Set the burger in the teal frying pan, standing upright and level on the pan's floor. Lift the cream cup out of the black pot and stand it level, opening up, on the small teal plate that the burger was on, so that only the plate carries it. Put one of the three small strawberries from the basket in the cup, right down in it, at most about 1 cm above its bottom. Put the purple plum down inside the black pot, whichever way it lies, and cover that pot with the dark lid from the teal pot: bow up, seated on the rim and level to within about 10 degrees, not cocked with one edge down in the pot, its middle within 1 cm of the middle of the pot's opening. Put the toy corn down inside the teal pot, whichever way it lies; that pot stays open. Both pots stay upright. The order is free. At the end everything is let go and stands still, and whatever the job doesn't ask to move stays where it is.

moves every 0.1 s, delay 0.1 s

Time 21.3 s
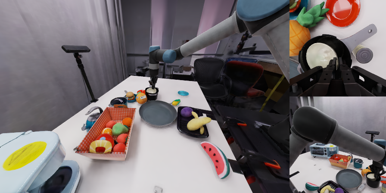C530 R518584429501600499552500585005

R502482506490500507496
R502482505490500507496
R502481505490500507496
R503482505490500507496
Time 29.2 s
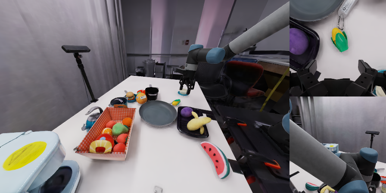C530 R572582401492599490476508597085

R490498446506461499500
R492499450506464498500
R495499454505466498500
R497500460504470498500
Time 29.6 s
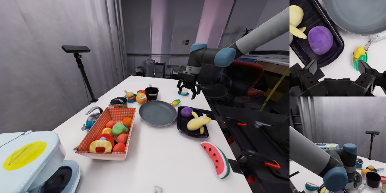C530 R568581382497600496434502575085

R499500466503474499500
R500501472503480499500
R500501479502485499500
R501501486501491499500
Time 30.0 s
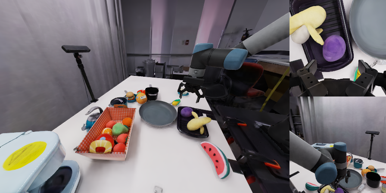C530 R567581371500600499414500552085

R501501493500495500500
R501501497
R500501498
hold
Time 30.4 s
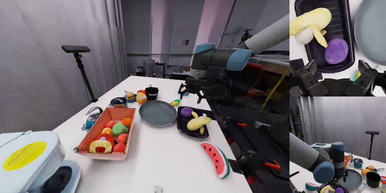C530 R568581369500600500411500546085

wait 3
R499511499
R498534498500501500500
R499554496500502500500
R501550494
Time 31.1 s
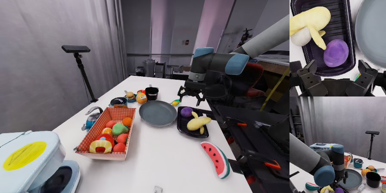C530 R567587368500600500412500547085

R502527496
R501508498
hold
hold
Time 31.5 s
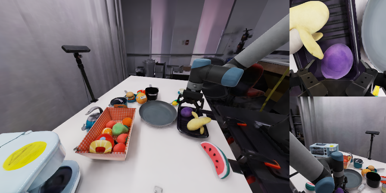C530 R567597367500600500412500548085

hold
R500501499500501500460
R500500500500501500460
R500500500500501500460
R500500500500500500460
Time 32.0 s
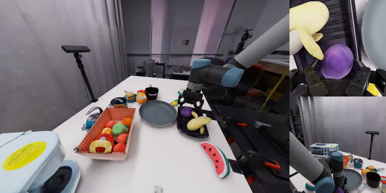C530 R568597367500600500412500548061

R500500500500500500460
R500500500500500500460
R500500500500500500460
hold
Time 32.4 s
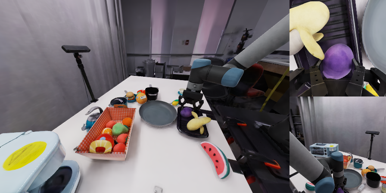C530 R568597367500600500412500548054

R496494504
R487479514
R477459525
R472444531
R474442527
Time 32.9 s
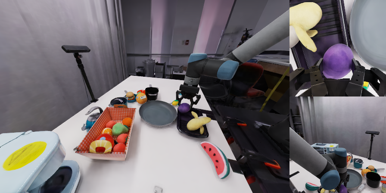C530 R563588372500600500412500548054

R482456518
R491477508
R498492502
R499498500
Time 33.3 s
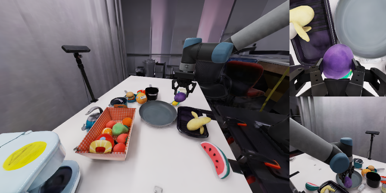C530 R557575378500600500412500548054

R499498500
hold
R500498501
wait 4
R496498504
R486496515500504500490
R472493531500508500490
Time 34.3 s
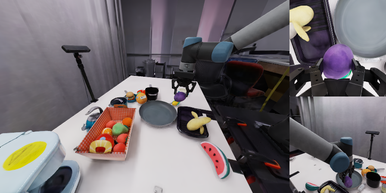C530 R556574379500600500413500549053

R458492546500512499490
R449491556500514499490
R444493560499516500490
R443496561499516500490
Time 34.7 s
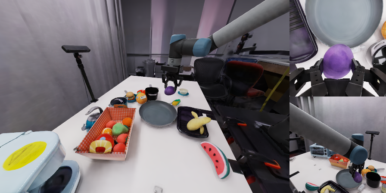C530 R541570396500600501421500561053

R445501558499516500490
R451504553500515499490
R458505545500514500490
R468506533500511500490
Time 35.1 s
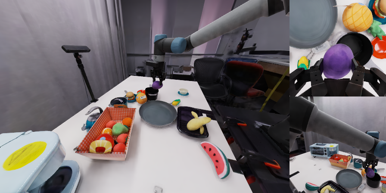C530 R521569417500600500435500576053

R480506520499507500490
R492505508499503499490
R498504501
R501504500
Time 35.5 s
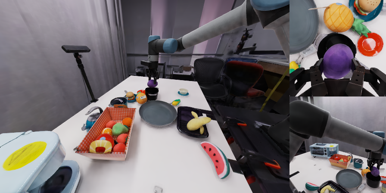C530 R514570424500600500441500581053

R500504500
R500504499
R500503499
R501502499
